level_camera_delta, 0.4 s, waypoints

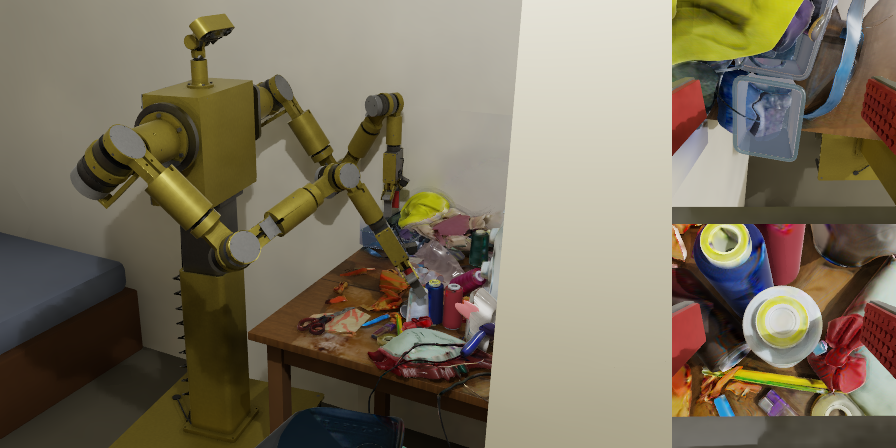R 205 769 1640, 52 85 6, 12 0 -99, 83. L 177 756 2179, 0 100 -2, -33 -2 -94, 83. Camera 884, 0 34 94, 100 0 0

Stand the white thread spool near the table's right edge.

R501519500500501501500 L500500500
